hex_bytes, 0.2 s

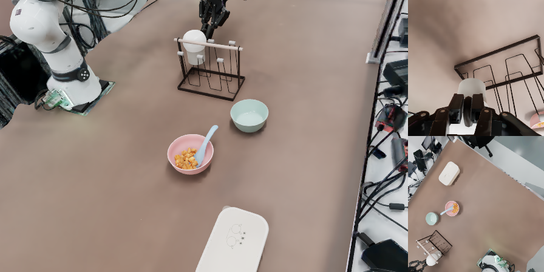R -63 591 1003, -41 84 -35, 65 0 -76, 11. Camera 741, -9 75 66, 99 12 0

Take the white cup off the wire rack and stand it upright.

7A980E776800800800FE9
